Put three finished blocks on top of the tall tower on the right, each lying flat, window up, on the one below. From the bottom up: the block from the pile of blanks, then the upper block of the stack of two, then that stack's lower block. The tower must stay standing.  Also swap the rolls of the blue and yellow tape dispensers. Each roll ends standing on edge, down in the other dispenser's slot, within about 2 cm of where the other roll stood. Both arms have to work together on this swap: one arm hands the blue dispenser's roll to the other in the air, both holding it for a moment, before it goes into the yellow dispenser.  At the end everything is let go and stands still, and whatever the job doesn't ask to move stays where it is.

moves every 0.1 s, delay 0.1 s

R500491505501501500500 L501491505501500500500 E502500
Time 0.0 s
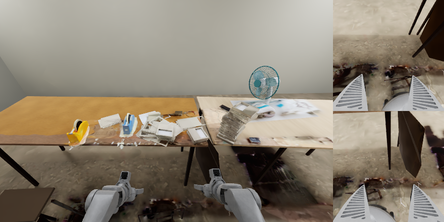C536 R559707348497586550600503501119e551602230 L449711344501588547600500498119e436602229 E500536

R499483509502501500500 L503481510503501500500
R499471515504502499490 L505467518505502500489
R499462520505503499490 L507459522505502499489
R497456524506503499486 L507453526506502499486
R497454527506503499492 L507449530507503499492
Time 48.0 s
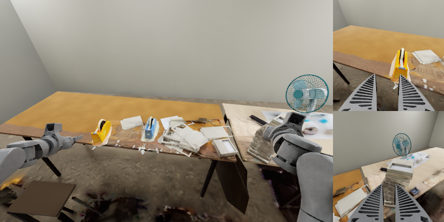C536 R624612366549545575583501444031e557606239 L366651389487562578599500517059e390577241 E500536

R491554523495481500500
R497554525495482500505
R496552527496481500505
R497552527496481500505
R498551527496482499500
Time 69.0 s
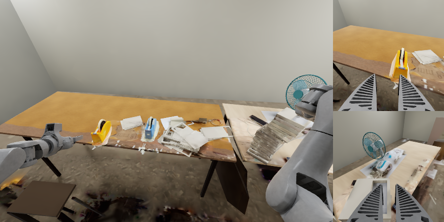C536 R672597376571554546554502416035e568590288 L366651389487562578599500517059e390577241 E500536

R472483477504500491516
R474493482504500493515
R483497484503501495509
R492499492502500498505e485505489
R498500497e489500499
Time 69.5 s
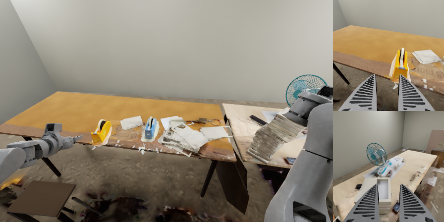C536 R661590369576543549554501416058e563598276 L366651389487562578599500517059e390577241 E500536

R497502501
R499499500
hold
hold
hold
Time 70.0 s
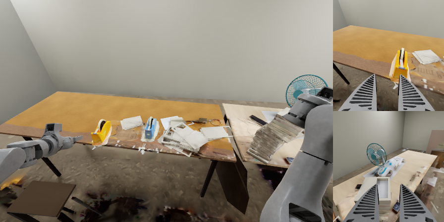C536 R661590368576543549554502416058e560598276 L366651389487562578599500517059e390577241 E500536

hold
hold
hold
hold
hold
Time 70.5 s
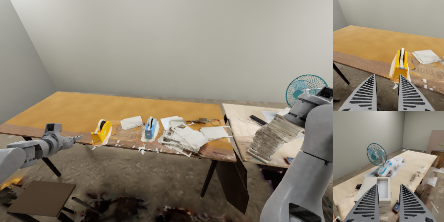C536 R661590368576543549554502416058e560598276 L366651389487562578599500517059e390577241 E500536

hold
hold
hold
hold
hold
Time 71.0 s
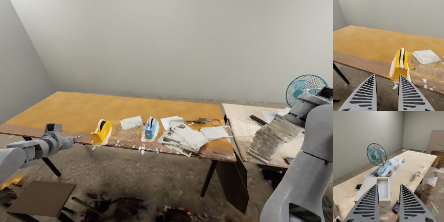C536 R661590368576543549554502416058e560598276 L366651389487562578599500517059e390577241 E500536

done
